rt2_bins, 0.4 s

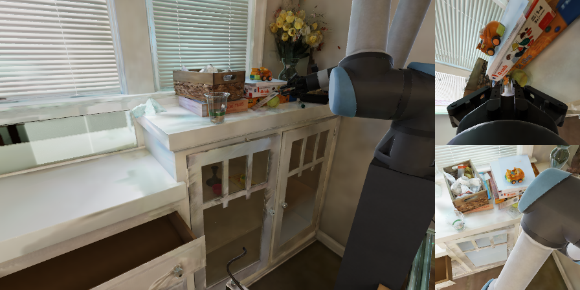R 519 -308 476, 90 26 -36, -20 -48 -85, 20. Camera -3 688 637, 64 -67 -38, -72 -70 0

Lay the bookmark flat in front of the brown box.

0 139 130 123 131 128 125 202
